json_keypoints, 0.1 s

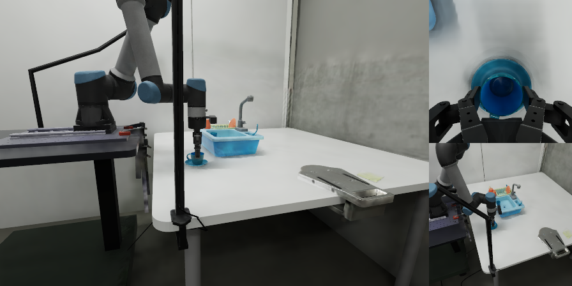R 421 -195 50, 0 0 -100, -19 -98 0, 55. Camera 254 -1027 290, 27 94 -23, 96 -28 1
{"arm": {"points": [420.9, -194.8, 170.3, 428.2, -158.3, 50.3, 414.1, -231.6, 50.3]}}

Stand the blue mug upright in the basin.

{"arm": {"points": [420.6, -194.7, 227.5, 423.5, -177.6, 107.5, 416.9, -211.7, 107.5]}}
